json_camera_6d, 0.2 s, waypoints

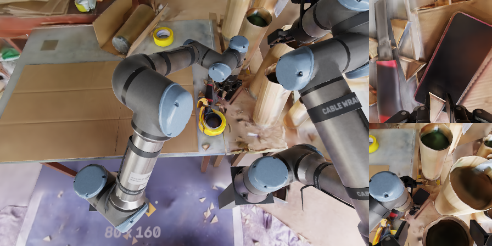R 332 -263 688, 0 -5 100, 100 -6 0, 88. L 212 -165 1072, 1 46 89, 99 11 -6, 25. Camera 928, -1 -45 -89
{"right": {"position": [0.332, -0.263, 0.688], "rotation": [-0.062, -0.997, -0.051, 0.998, -0.062, -0.004], "gripper": 0.088}, "left": {"position": [0.212, -0.165, 1.072], "rotation": [0.122, -0.883, 0.453, 0.992, 0.105, -0.062], "gripper": 0.025}}

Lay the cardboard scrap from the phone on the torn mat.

{"right": {"position": [0.332, -0.263, 0.688], "rotation": [-0.062, -0.997, -0.051, 0.998, -0.062, -0.004], "gripper": 0.088}, "left": {"position": [0.213, -0.166, 1.071], "rotation": [0.122, -0.884, 0.451, 0.992, 0.105, -0.063], "gripper": 0.000}}
